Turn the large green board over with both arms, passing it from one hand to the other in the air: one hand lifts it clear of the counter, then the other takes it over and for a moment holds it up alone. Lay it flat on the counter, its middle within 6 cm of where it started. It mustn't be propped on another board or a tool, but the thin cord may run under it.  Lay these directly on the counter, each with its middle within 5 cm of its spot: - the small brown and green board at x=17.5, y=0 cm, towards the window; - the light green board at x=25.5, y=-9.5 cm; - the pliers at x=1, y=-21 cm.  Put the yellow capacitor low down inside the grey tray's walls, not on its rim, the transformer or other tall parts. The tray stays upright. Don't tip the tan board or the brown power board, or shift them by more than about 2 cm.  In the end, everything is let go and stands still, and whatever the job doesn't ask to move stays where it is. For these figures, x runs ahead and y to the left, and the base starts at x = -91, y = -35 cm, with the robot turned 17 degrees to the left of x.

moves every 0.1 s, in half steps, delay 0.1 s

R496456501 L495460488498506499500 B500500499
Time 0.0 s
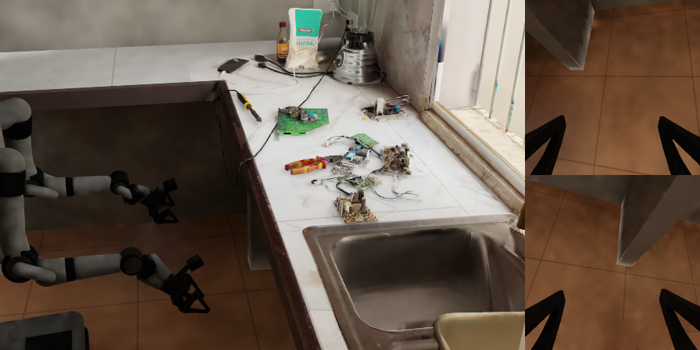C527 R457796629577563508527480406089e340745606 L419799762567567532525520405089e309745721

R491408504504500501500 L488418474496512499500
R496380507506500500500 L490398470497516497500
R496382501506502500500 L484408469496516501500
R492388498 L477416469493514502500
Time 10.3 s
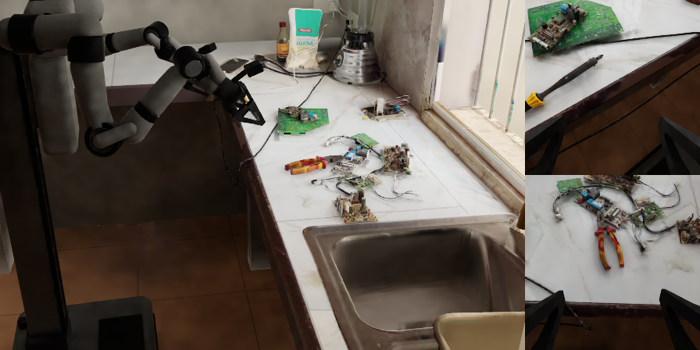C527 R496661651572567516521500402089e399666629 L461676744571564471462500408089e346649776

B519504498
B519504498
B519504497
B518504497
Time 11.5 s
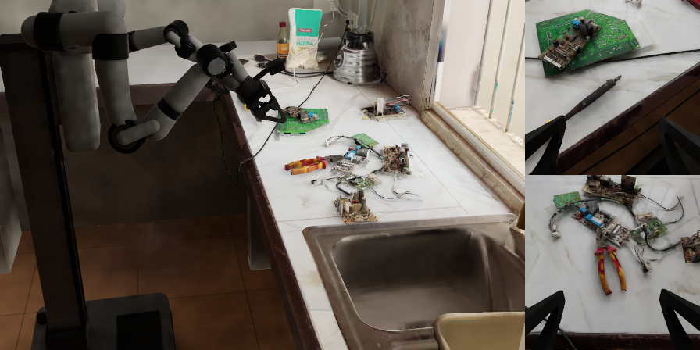C527 R510661654573567515520500402089e413666634 L476676748571564470460500408089e362649782

B518504497
B518504497
B519504498
B519505498
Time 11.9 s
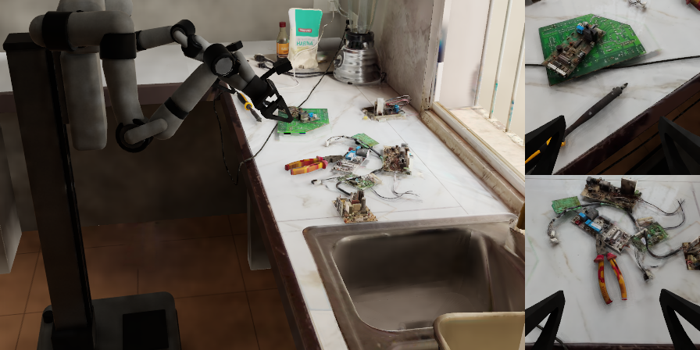C527 R514661655573567514519500402089e417666635 L481676749570564469460500408089e367649784

B519505498
B519505498
B518504497
B518504497
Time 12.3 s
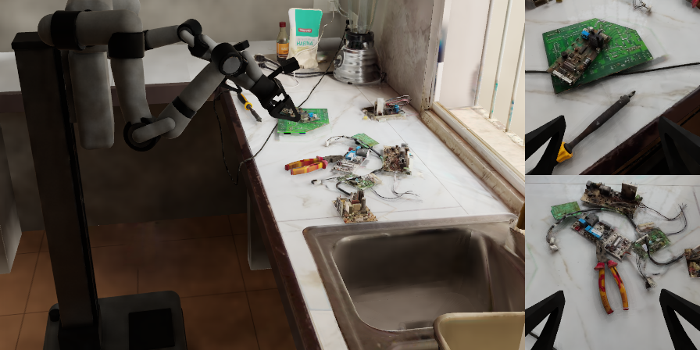C527 R519661657573567514519500402089e422666637 L486676750570564469459500409089e372649786

B518504498
B518504498
B519504498
B519504498
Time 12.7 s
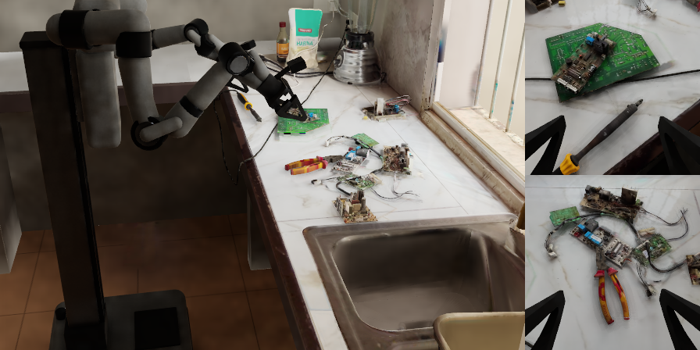C527 R523661658573567514518500402089e426666638 L490676752570564469459500409089e377649787

B519504497
B519505497
B519505498
B518505498
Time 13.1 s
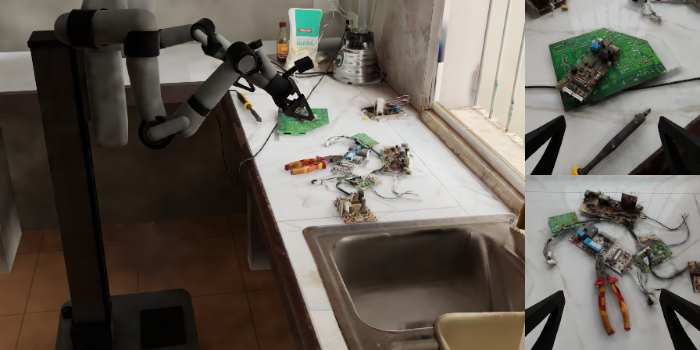C527 R528661659573567513518500402089e431666640 L496676753570564468459500409089e382649789

B518504498
B518504497
B518504497
B519504498
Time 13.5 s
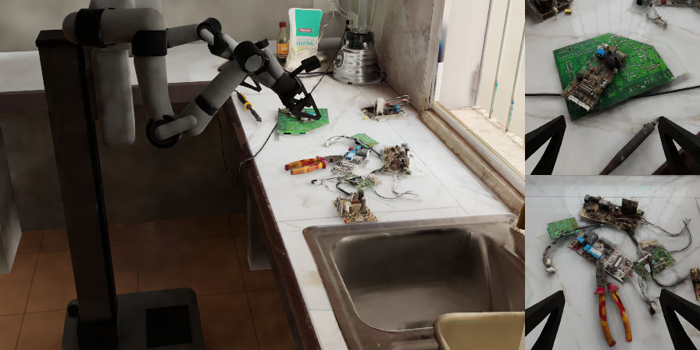C527 R533661660573567513518500402089e435666642 L501676754570564468458500409089e388649791

B519504498
B519504498
B519505498
B518505498
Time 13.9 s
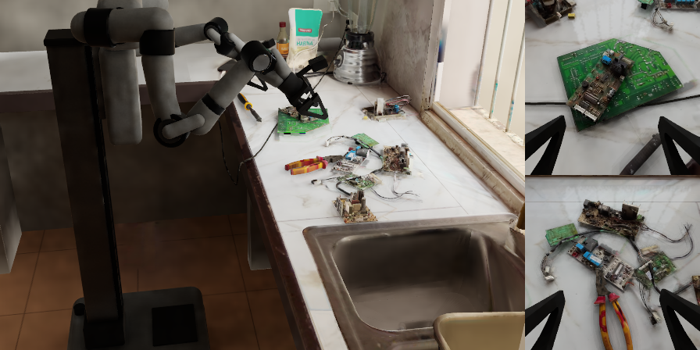C527 R537661661573567513517500401089e440666643 L506676755570564468458500409089e393649793

B518505497
B518504497
B519504498
B519504498
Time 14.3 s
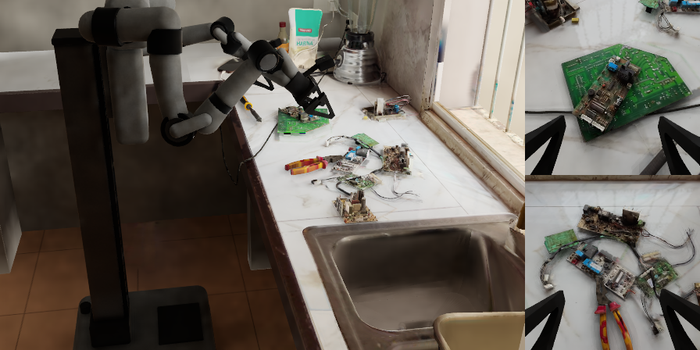C527 R542661662573567512517500401089e444666645 L511676757570564467457500410089e398649795

B519504498
B519504498
B518504498
B518505497
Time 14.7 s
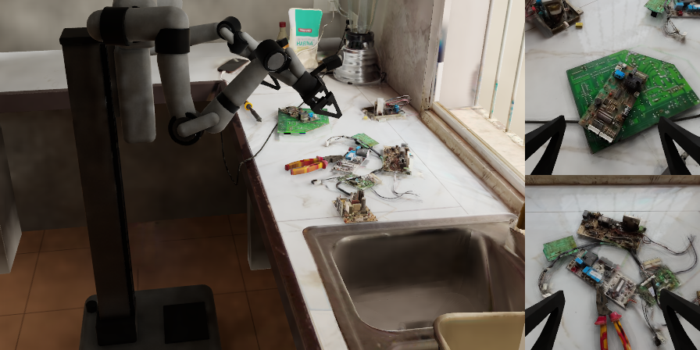C527 R547661663573567512516500401089e449666646 L516676758569564467457500410089e403649796

B518505497
B518505498
B519504498
B519504498
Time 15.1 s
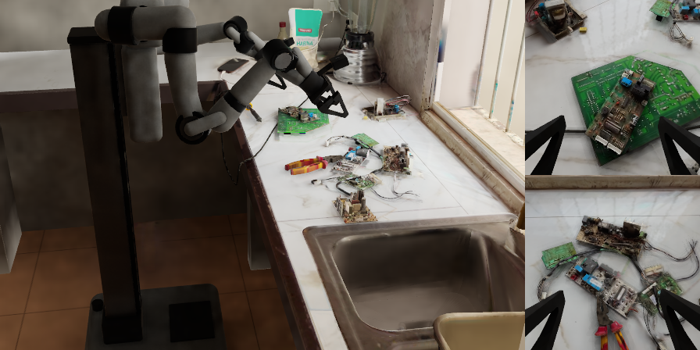C527 R551661664573567512516500401089e453666648 L521676759569564467456500410089e408649798

B519504497
B514503498
B509503499
hold
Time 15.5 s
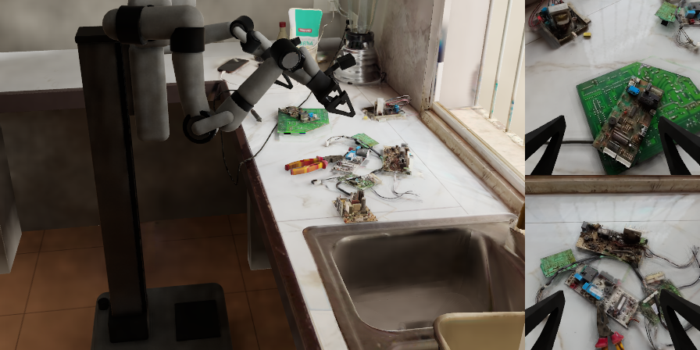C527 R555661665573567511515500401089e457666649 L525676760569564466456500410089e413649799

hold
hold
hold
R488508524514490502500 L501510492500512500500
R474520549525480506500 L500522484498524500500
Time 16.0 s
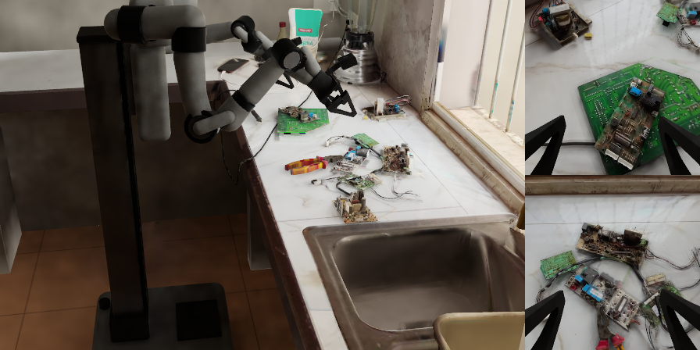C527 R556661666573567513516501401089e457666649 L526676760569564465455500411089e414648800

R463528557531476509500 L499530484500530502500
R462524559531476507500 L499526484502530502500
R465520557531478507500 L501524482502528500500
R465522557531478507500 L501524482502528500500e520468515
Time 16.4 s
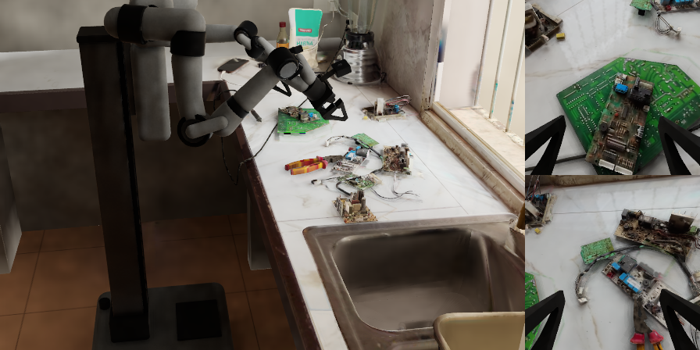C527 R549667677565566539531523408089e453669649 L526682756560564452438499422089e416643804

R465522553531478507500 L499526482500530500495e522472512
R466524549529478509500 L502520486502528500495
R479516529517486505500 L503510492502516500500
R482516524516490504500 L502508490500514500500
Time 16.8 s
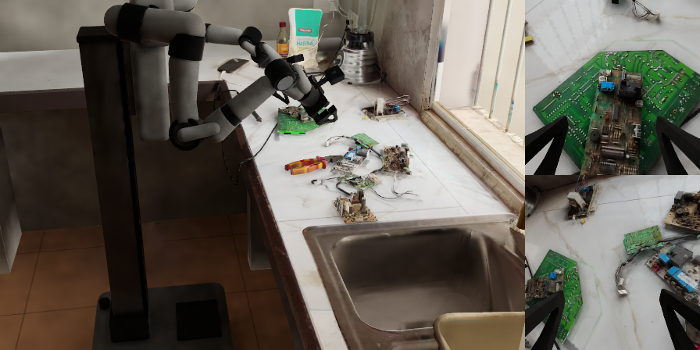C527 R543670688555558560543543420089e448670647 L526688753549565442424500435085e419639805

R479514529517486505500 L502512486498516500500
R479518529517486507500e484490459 L502516488498516500500
R484514522514490504500e489488456 L502508488498512500500
R486514512507496507500 L504508490500506500500
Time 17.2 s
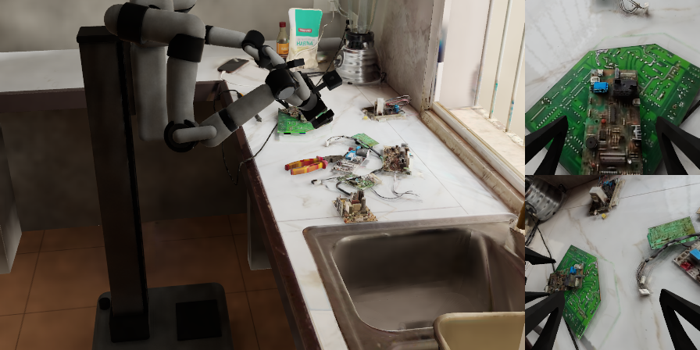C527 R540672694548551572548554430089e445670643 L526691751543564437418500443085e421639804

R488514512506496511500 L504510490
R490510515506496513500e507494497 L502512490
R492508513506496511500e507492491 L501512492
R492506511505498509500 L501514492
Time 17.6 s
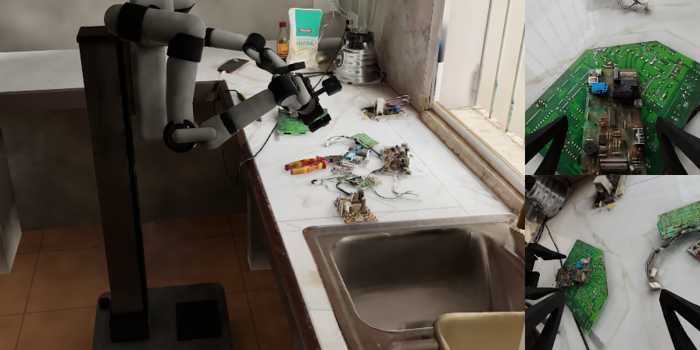C527 R537675697542551575545560434089e445670642 L527693750543565437417500444085e422641803

R494508511507498509500 L500512490
R494504511505498507500e505494493 L500508490
R495500505e504492486 L499502494
R500498498 L499502496
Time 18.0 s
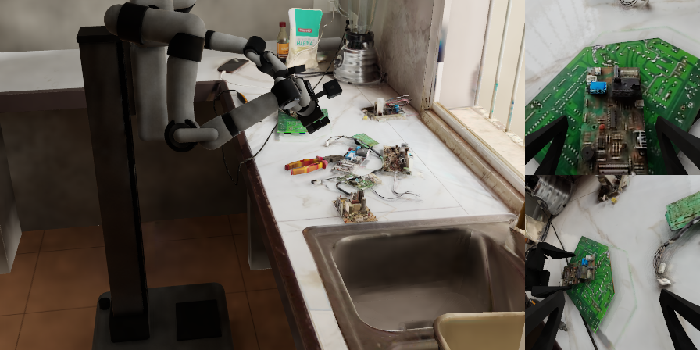C527 R536676699538550578543565437089e446669642 L527695750543565437417500444085e422642802

L499500496
L499500496
L499500496
L499500496
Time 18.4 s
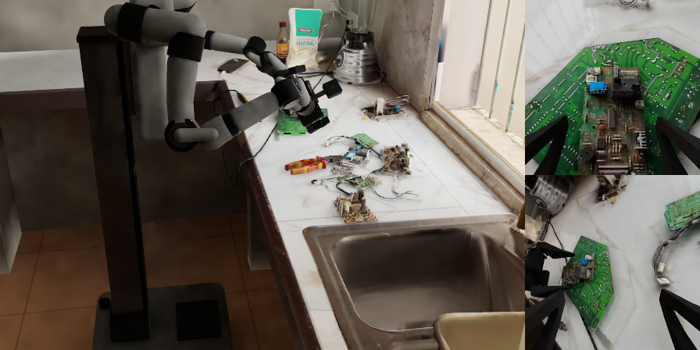C527 R536676698539551577543564437089e446669641 L527695750543565437417500444085e422642802

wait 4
L498504500
L498510498
L498512498
L500510498
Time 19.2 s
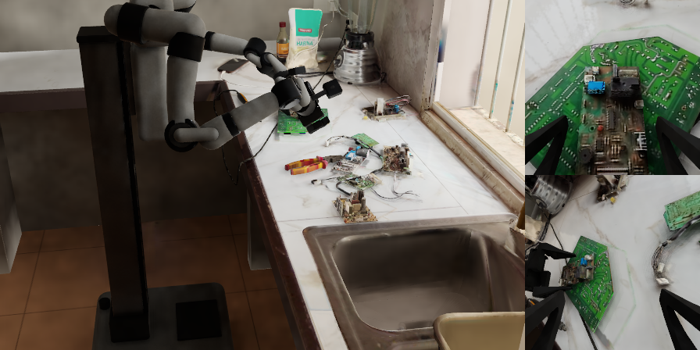C527 R536676698539551577543564436089e446669640 L527697749542565436417500445085e422643802

Re501488480 L500508500
Re502486476 L498506500
L498506498
L498508498
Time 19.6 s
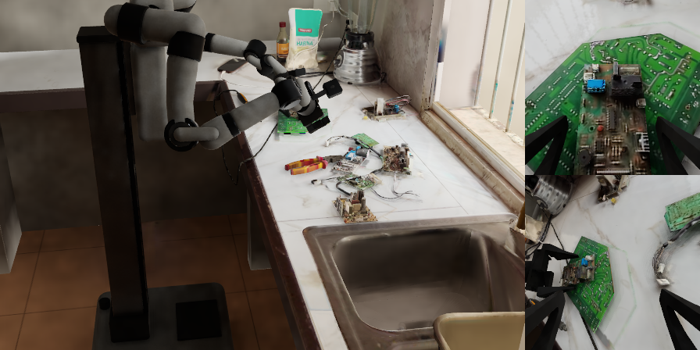C527 R536676698539550577543565437089e446668638 L527698749543564437417500444085e423643801

L498510498
L498508500
Re503488482 L496512501
Re503488480 L496514501
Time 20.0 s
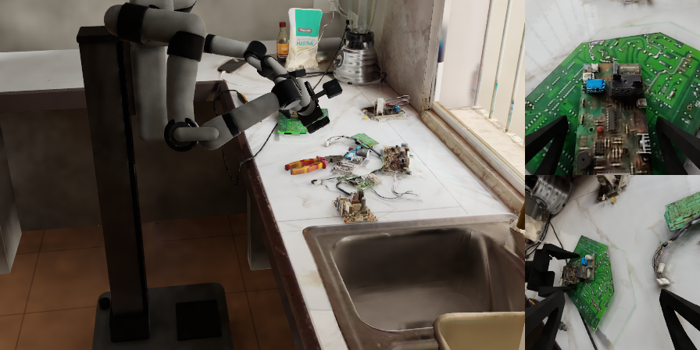C527 R536676698538550577543565437089e446667638 L528699749543564436417501445085e423644801

L494518501
R500500500 L500500500500500500500
L500500500
hold
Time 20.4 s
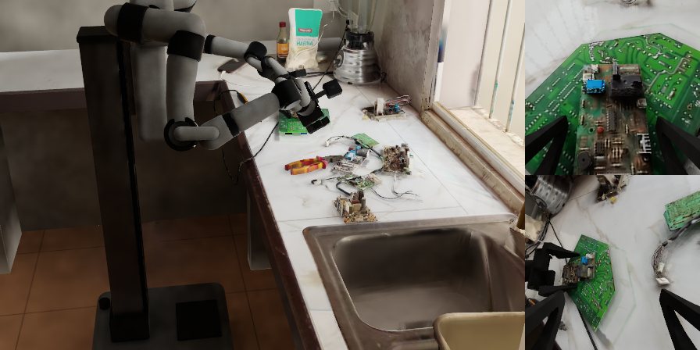C527 R536676698539551577543564437089e446666636 L528698748543563436416501445085e423645801

hold
L498502500500500500460
L498504500500500500460
L500502502500500500475
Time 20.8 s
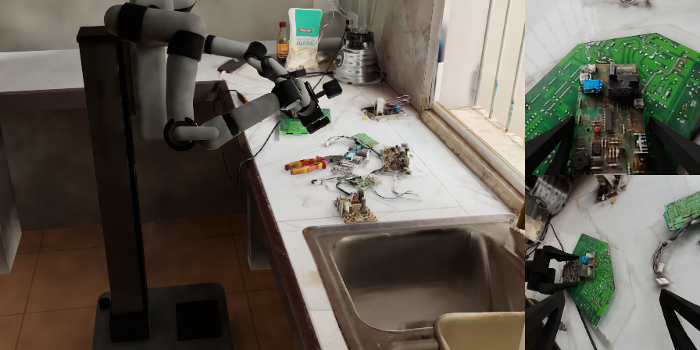C527 R536676698539550577543564437089e446666635 L528698748543563435416501445068e423645801

L499502504500498500480
L499502504500498500480
L500500502500500500480
R492508511506498511500 L506472499
R486516522512496524500 L512444498500502500490
R489512521509496520500 L515440494
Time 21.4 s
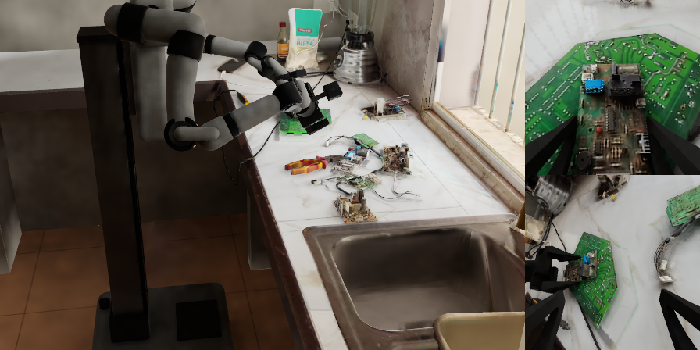C527 R535678699535550579539569439089e447666636 L528698748542564435416500445065e424644801

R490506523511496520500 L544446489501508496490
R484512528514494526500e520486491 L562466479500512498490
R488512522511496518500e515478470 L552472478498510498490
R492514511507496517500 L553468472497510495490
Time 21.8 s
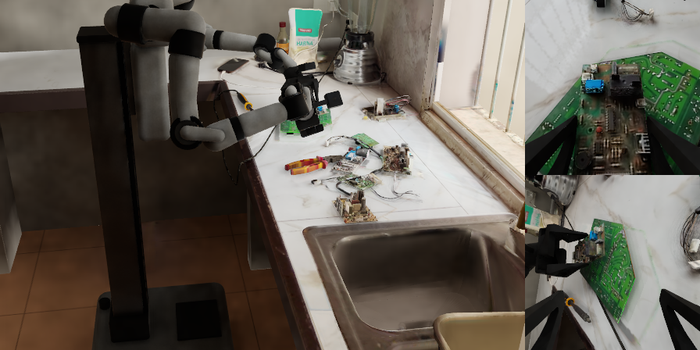C527 R531681705523547585528580448089e449666639 L536692747539564434414500449065e431643799

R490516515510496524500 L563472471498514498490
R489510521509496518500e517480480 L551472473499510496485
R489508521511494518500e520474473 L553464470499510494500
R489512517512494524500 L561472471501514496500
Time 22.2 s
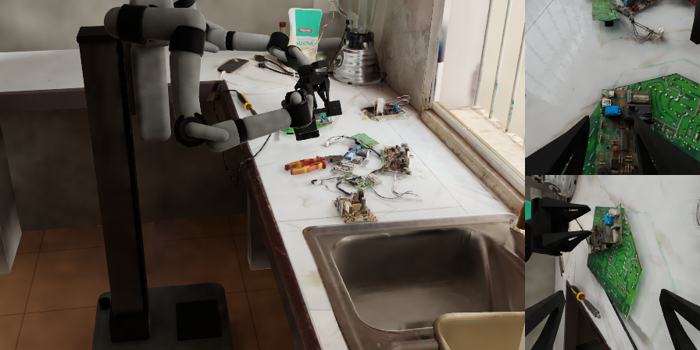C527 R528685710512543590516588456089e452663635 L546689743535564432411500455043e441643794

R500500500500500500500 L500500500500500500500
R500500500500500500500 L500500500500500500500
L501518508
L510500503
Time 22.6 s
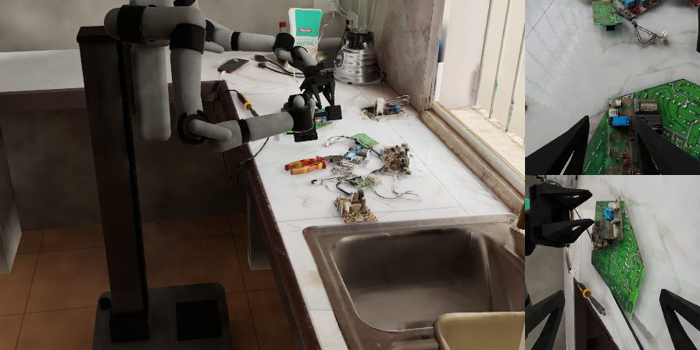C527 R528686709511541590512590458089e454661634 L548691743533565432410499456043e444643792

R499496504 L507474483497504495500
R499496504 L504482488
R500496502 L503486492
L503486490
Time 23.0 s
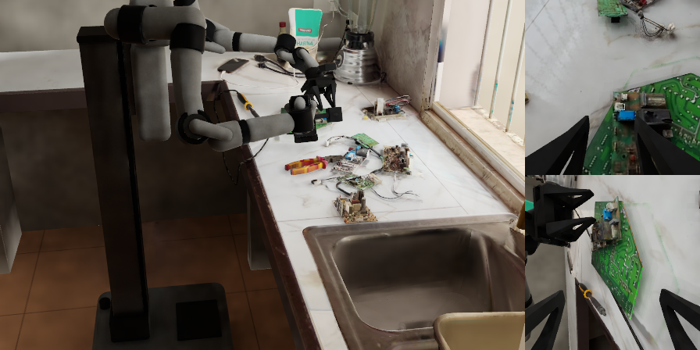C527 R529686710511541591511590458089e454661634 L549692743533566432410499456043e445643792

L503488492
L501490494
L500494498
hold
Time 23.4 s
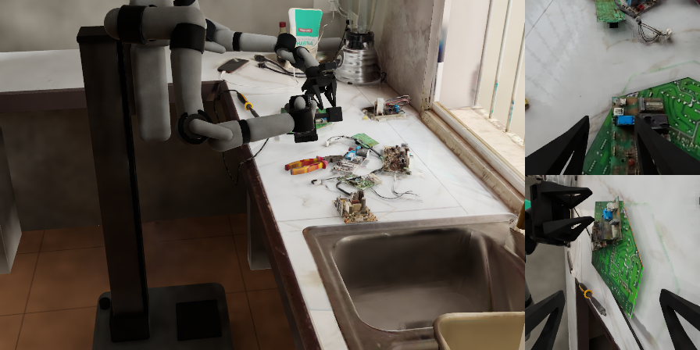C527 R529686710511541591511590458089e454661634 L549690742532565431410499457043e446643792

hold
hold
L488488510500500500516
L477474519502500500516
L466484523502500498521
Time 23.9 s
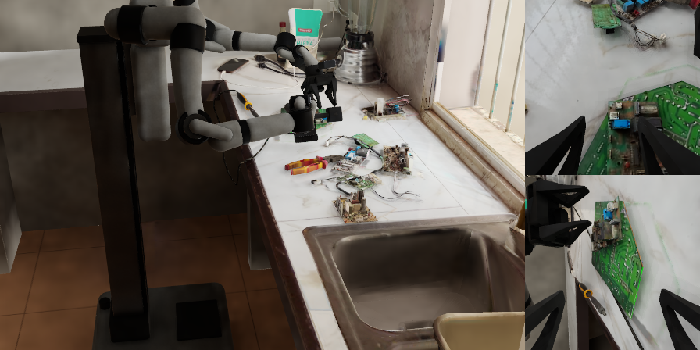C527 R529686710511541591511590458089e454661634 L547686741532564430409500459058e444642793

L464500525500500498513
L461518514498500498519
L470516510498498498513
L482510509500498498507
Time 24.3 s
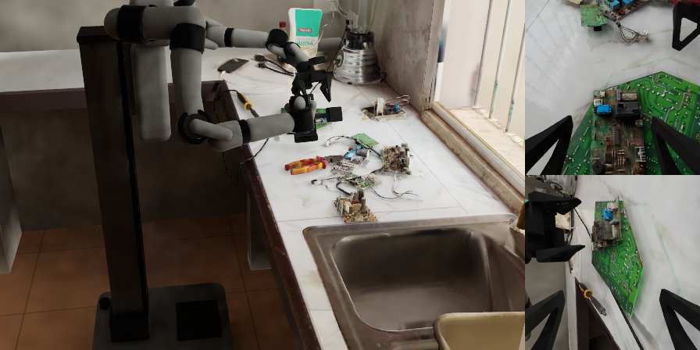C527 R529686710511541591511590458089e454661634 L541687743531563429408500460078e439641797

L495510509
L503512507
L503516505
L503520505
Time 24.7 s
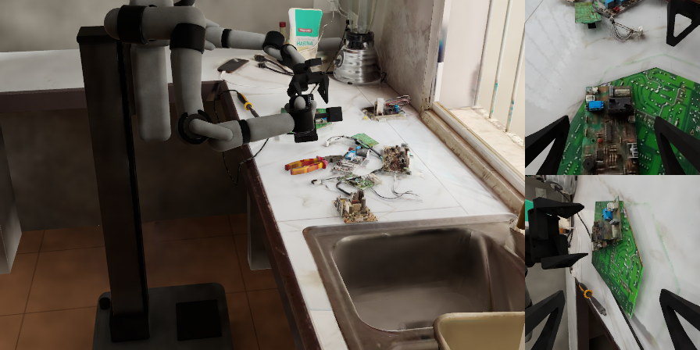C527 R529686710511541591511590458089e454661634 L539688744531562428408501460081e436642798

L502520502
L502518500
L502516500
L502510502
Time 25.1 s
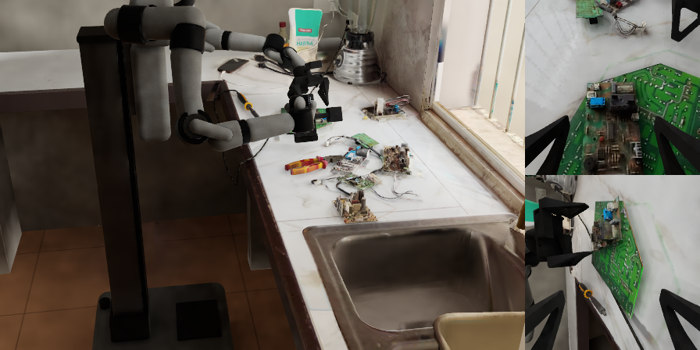C527 R529686710511541591511590458089e454661634 L539690744532562429408501460081e436643797

L502508502
L500506502
L500506502
L499506504
L500506502
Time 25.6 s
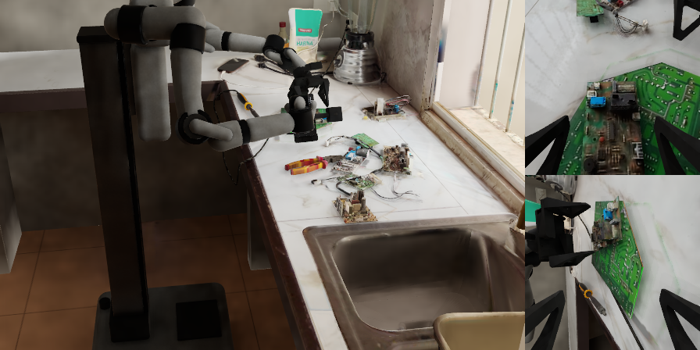C527 R529686710511541591511590458089e454661634 L540691744533562429409501459081e436643797

hold
hold
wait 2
L499506504
L497510506
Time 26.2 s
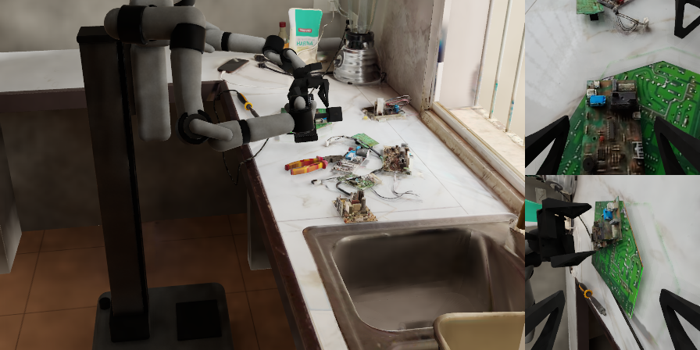C527 R529686710511541591511590458089e454661634 L540692744533563429409502459081e436643797

Re508476473 L497512506
Re509468465 L497512506502500502500
R503498490 L499512506
R505496497 L498510502
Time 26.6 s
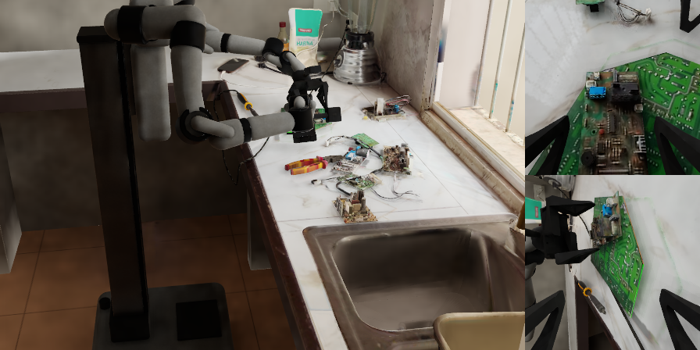C527 R528687710510542590511590458089e455658631 L539695746533564430409501459081e436644797

Re511468469 L497510504
Re514460462 L495512503500500502500
R501500492 L495510503
R505498495 L498506500
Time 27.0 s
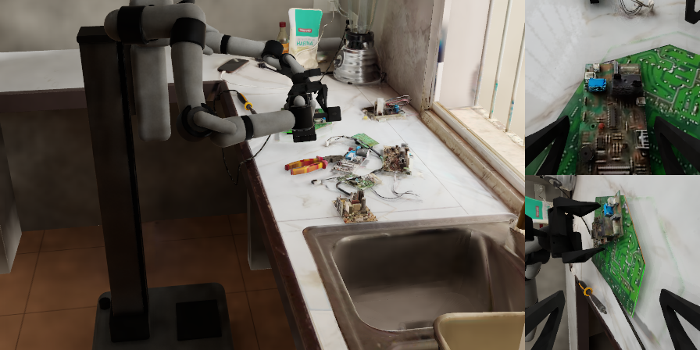C527 R528686710509541591511590458089e456655627 L539697747533564431409501458081e436644796

L498504498
Re512462472 L498504498
Re515458470 L498506498
R505500491 L498506498
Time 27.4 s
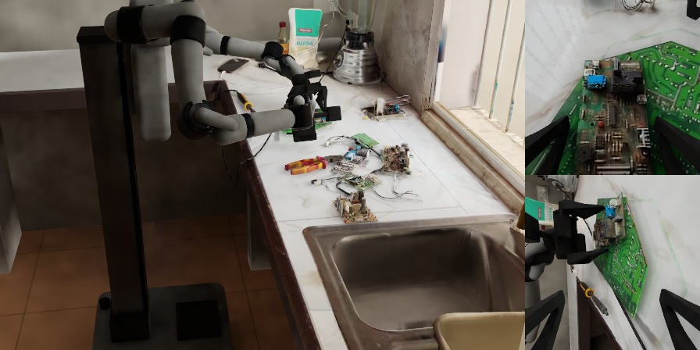C527 R527686711509541591511590459089e457652625 L539698747533564431409501458081e436645796

R500500500 L500500500
R500500500 L500500500
hold
hold
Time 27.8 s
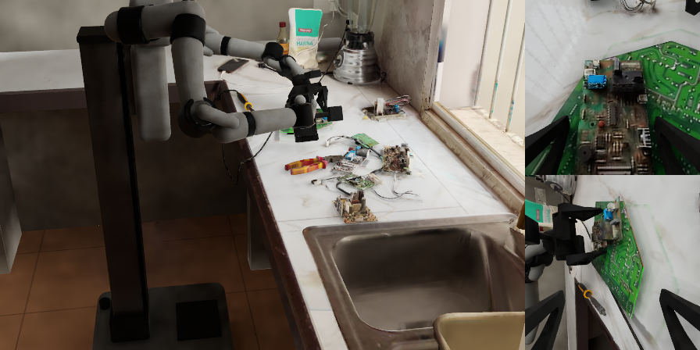C527 R529686709511541590511590457089e458650624 L539698747533564430409501458081e436645796

R497498504 L498500500500500500463
R497500504e498500500 L498500500500500500463
Re498504502 L498500500500500500477
L498500500500500500480
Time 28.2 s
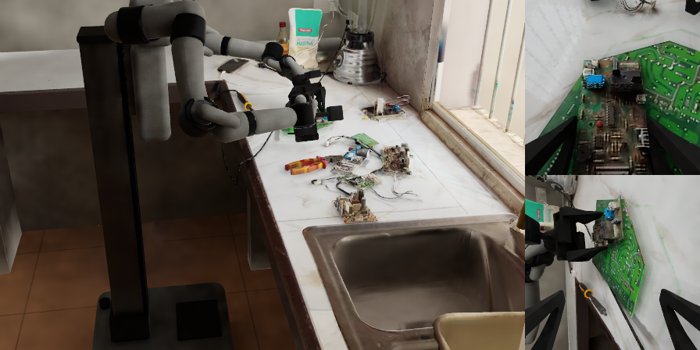C527 R529686710510541591512590458089e459650624 L539698747533564430409501458065e436645796

L500500500500500500480
L500500500500500500480
R497502506503500507500 L504470499
R496506512506498513500 L509440497
R494502513506498511500 L511438496
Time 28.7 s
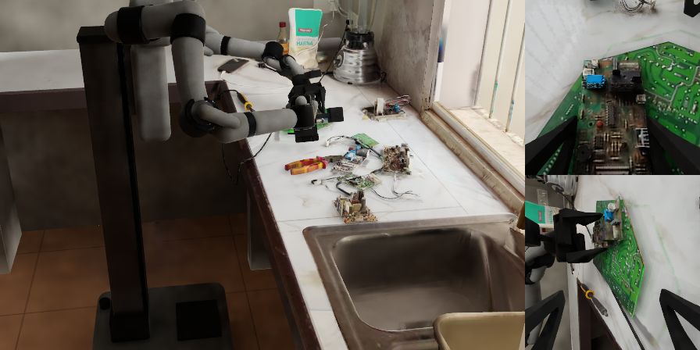C527 R529687710509540591508591459089e459650624 L539697746532564431409500458065e437645796

R497496518508498513500e522478501 L534452491501504496490
R497498522509496518500e530474505 L549470485498506498490
R505498509505498509500 L560470477498506498490
R510488502 L558468466498508498490
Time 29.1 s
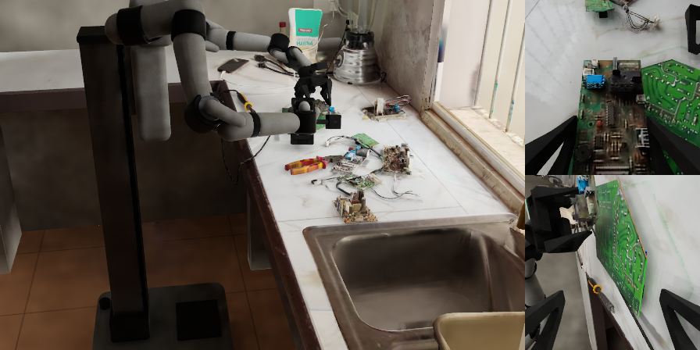C527 R527689713503537593499593463089e462648626 L545691745531565430409500459065e442642794

R501488504 L559466469498508498490
R499492504e507480491 L561464471498508498490
R499492504e510478489 L555466470499508496490
R504494499 L545468471499508496490
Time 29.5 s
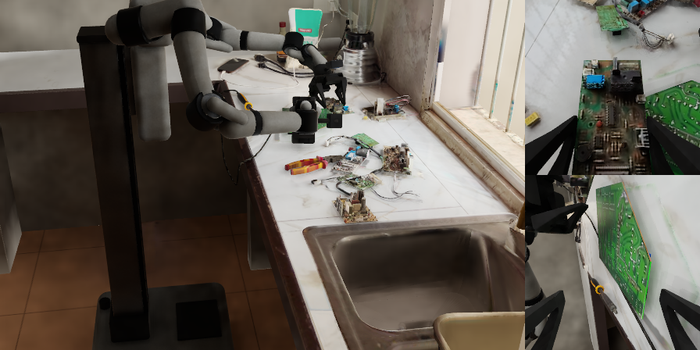C527 R527688714502535593499594465089e464646626 L556688741528565429407500463065e452641788

R507496497 L536474475498506498490
L523480485
L520478487
Re507482491 L522482491498504498490
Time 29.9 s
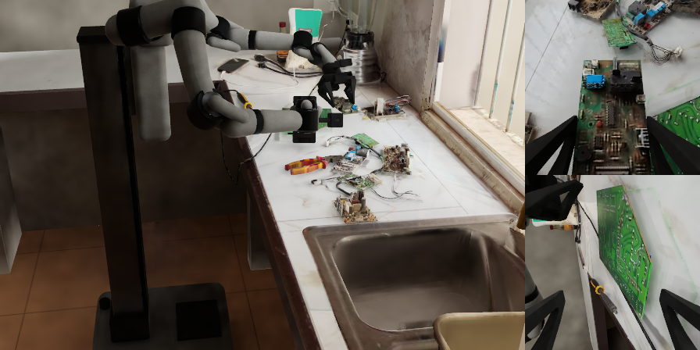C527 R528688714503536593499593464089e464645625 L561686737526565428406500465065e458639783

Re505482491 L522480489
L522476491
L523476493
L523476493499502496490
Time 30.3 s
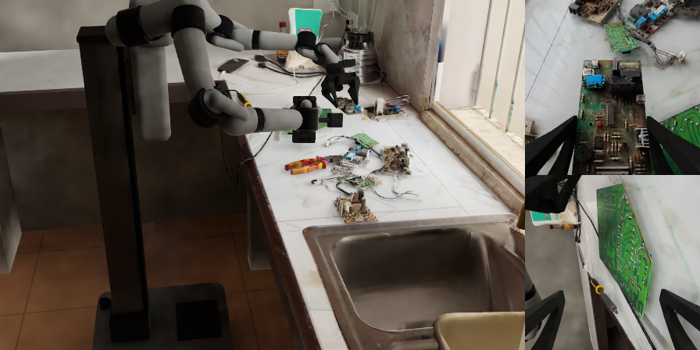C527 R527688714503536593499593464089e465644625 L564686736525565428406499467065e461638780

L522476491
L515478494
L510480498
L506484499
